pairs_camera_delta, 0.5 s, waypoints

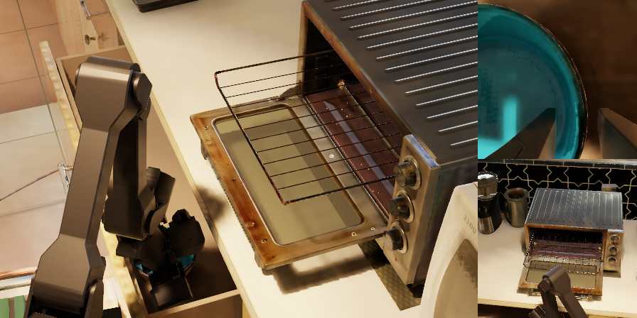R -118 196 1390, 21 45 87, 33 80 -50, 19. Camera 902, 0 -75 -67

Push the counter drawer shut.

position x=-15 y=-77 z=-80 rotation rx=+0.5 ry=+0.7 rz=-0.3
